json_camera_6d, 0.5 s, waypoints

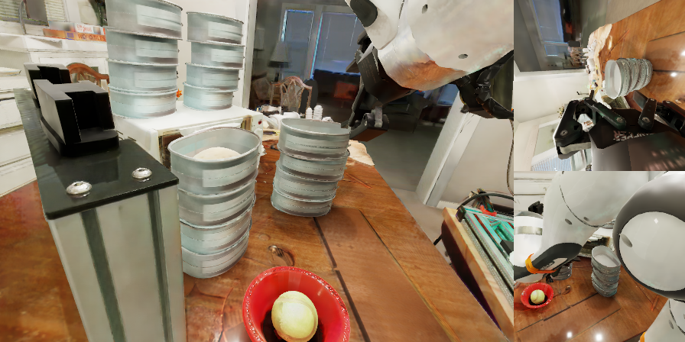R 153 -119 410, -2 1 100, -9 100 -1, 88. Camera 363, 10 -89 -44
{"arm": {"position": [0.153, -0.119, 0.410], "rotation": [0.995, 0.094, 0.023, -0.094, 0.996, -0.011], "gripper": 0.088}}

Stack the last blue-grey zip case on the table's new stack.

{"done": true}
